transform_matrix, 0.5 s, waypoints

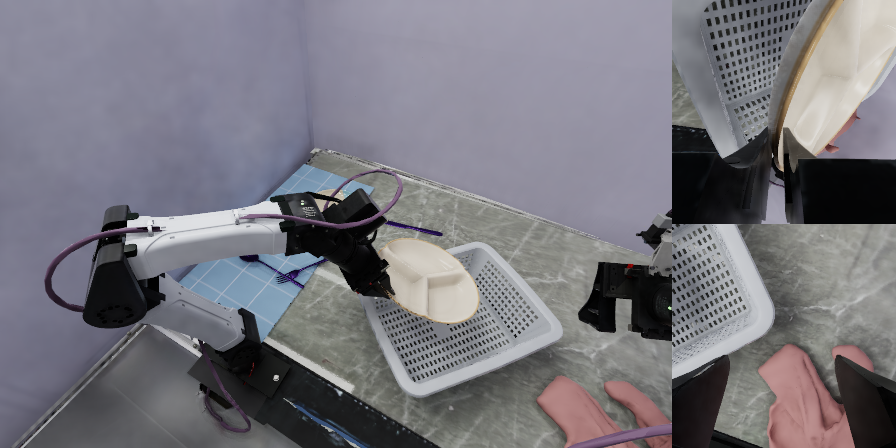R 308 -278 223, 60 24 -77, 37 -93 0, 86. L 205 76 175, 39 -39 -83, 65 -53 55, 8. Camera -120 6 703, 60 33 -73, 48 -88 -1
right matrix: 0.711 0.375 0.596 0.308 0.285 -0.927 0.243 -0.278 0.643 -0.003 -0.766 0.223; gripper: 0.086
left matrix: 0.654 0.645 0.394 0.205 0.755 -0.526 -0.393 0.076 -0.046 0.555 -0.831 0.175; gripper: 0.008

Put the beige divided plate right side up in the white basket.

right matrix: 0.740 0.212 0.638 0.273 0.168 -0.977 0.129 -0.312 0.651 0.011 -0.759 0.230
left matrix: 0.534 0.660 0.529 0.222 0.845 -0.437 -0.309 0.015 0.027 0.612 -0.791 0.186; gripper: 0.000
